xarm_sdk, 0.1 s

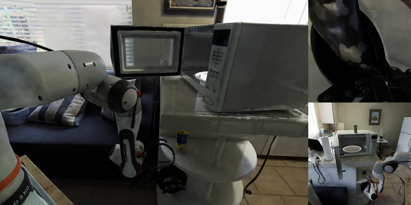R 553 -61 66, 46 -55 -69, -44 53 -72, 11. Camera 22 -376 863, 75 51 -43, 58 -82 3
arm.set_servo_cartesian([553.2, -61.1, 66.5, -133.8, 0.1, -140.2])
arm.set_gripper_position(112)

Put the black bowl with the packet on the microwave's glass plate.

arm.set_servo_cartesian([514.1, -28.3, 82.8, -133.9, 0.0, -140.2])
arm.set_gripper_position(0)
